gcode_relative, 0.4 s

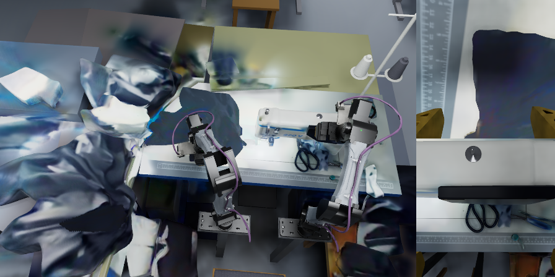R 275 -204 326, 49 1 -87, 2 -100 0, 93. L 281 280 60, 13 3 -99, 97 22 14, 63. Camera -347 198 1369, 47 4 -88, 8 -100 0

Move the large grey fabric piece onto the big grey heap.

T2 G91 G1 X3.9 Y2.7 Z-38.3 A-0.2 B0.2 C0.1 S62.0
